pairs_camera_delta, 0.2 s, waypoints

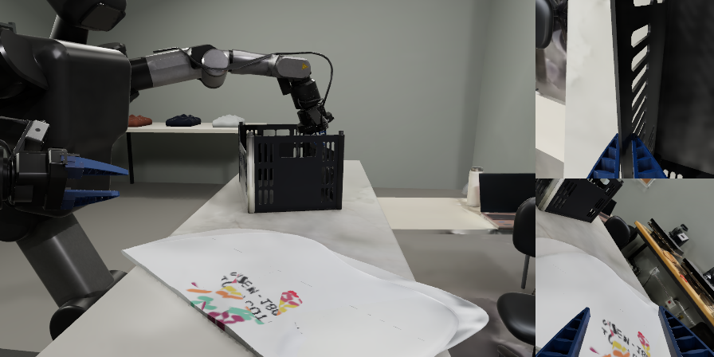R -255 9 657, 82 3 56, 48 -57 -67, 60. L 185 -110 1337, 36 87 35, -92 40 -4, 9. Camera 337, 0 -98 -21

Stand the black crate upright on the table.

R: position x=+0 y=+0 z=+0 grip=+1 | L: position x=-1 y=+1 z=+1 rotation rx=+0.2 ry=-0.1 rz=+0.3 grip=-9
